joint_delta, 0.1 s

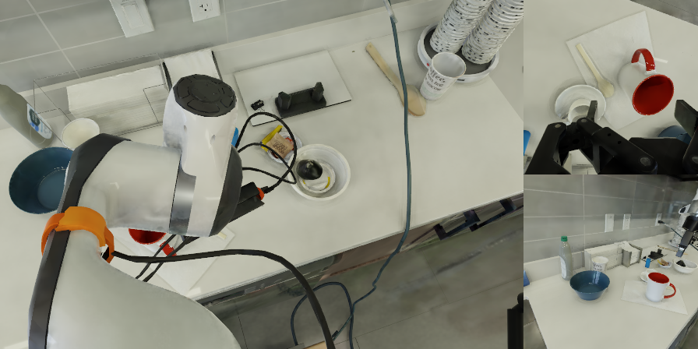R joints 2 -23 -19 -146 9 123 -34, 400 -70 199, 4 25 -97, -26 94 23, 84. Camera 134 -143 846, 40 -13 -91, -30 -95 0

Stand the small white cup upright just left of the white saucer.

R501522505512499512520500
